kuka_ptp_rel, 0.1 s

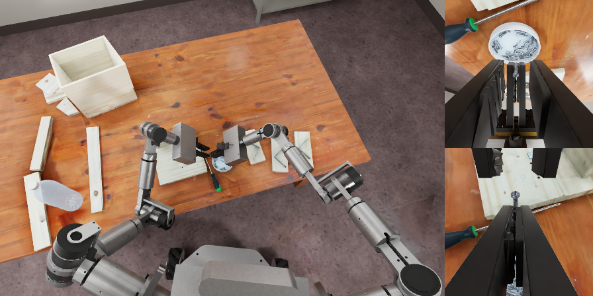R joints -18 93 72 -28 66 67 -78, 466 112 85, -9 66 -74, 99 14 0, 1. L joints 26 108 -113 -84 -19 108 -124, 462 151 113, 9 -62 -78, 99 14 0, 21. Camera 52 52 1172, 38 3 -92, 10 -100 1

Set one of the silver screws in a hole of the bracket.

R: GRIP(0.0)
L: PTP_REL {A1 0.15, A2 -0.21, A3 0.17, A4 0.15, A5 -0.32, A6 -0.15, A7 0.00}
L: GRIP(18.4)
